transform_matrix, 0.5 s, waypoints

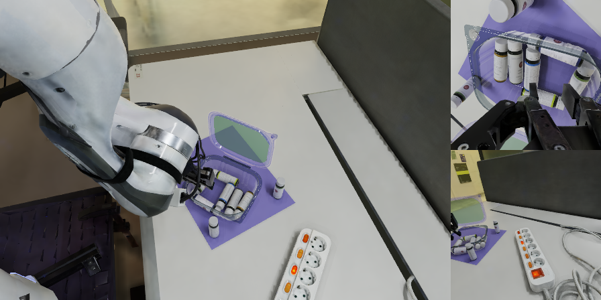R 410 213 93, 46 4 -89, -74 57 -36, 29. Camera 358 -225 779, 15 60 -78, 97 -24 0
matrix: -0.493 -0.737 0.463 0.410 -0.819 0.572 0.038 0.213 -0.292 -0.360 -0.886 0.093; gripper: 0.029

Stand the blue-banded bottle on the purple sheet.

matrix: -0.498 -0.712 0.496 0.422 -0.809 0.587 0.029 0.210 -0.312 -0.387 -0.868 0.095; gripper: 0.030
